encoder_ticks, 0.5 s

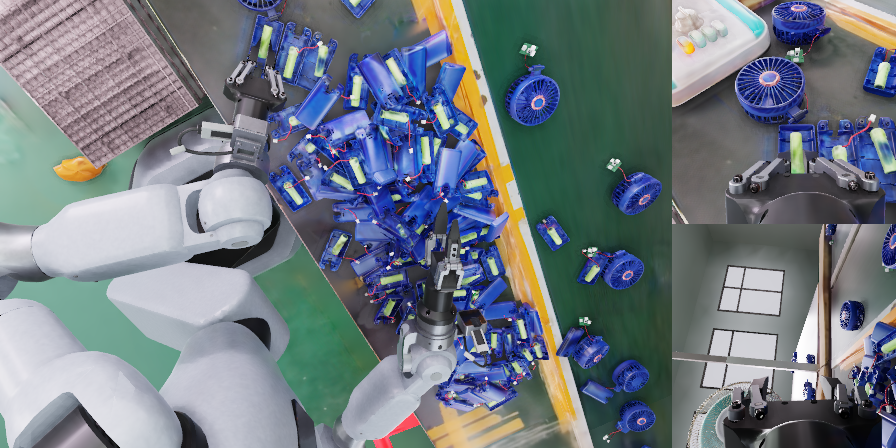R joints -61 64 3 110 111 -34 1, 426 83 199, 44 90 0, 9 -5 -99, 60. L joints 96 -64 -32 -130 -69 23 -74, 295 406 4, 45 47 -76, 72 -69 0, 14. Camera 320 470 753, -8 -48 -87, 89 -43 16
1356,2776,2087,3301,3310,1664,2059,60,3140,1317,1679,572,1269,2310,1211,14

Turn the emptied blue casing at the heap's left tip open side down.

1356,2776,2087,3301,3310,1664,2059,60,3177,1318,1654,510,1251,2323,1187,0
